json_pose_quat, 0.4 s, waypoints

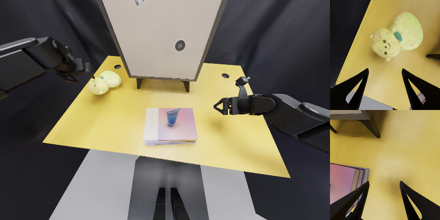R 450 -244 137, 48 27 -84, 17 -96 -21, 70. L 599 440 168, 22 9 -97, 37 -93 0, 78. Base. Camera 221 24 503, 50 0 -87, 0 -100 0
{"right": {"position": [0.450, -0.244, 0.137], "rotation": [0.125, -0.957, -0.057, -0.257], "gripper": 0.070}, "left": {"position": [0.599, 0.440, 0.168], "rotation": [0.021, -0.975, -0.188, -0.119], "gripper": 0.078}, "base": [0.000, 0.000, 0.000]}

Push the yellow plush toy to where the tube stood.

{"right": {"rotation": [0.126, -0.957, -0.057, -0.257]}, "left": {"gripper": 0.079}, "base": [0.020, 0.000, 0.000]}
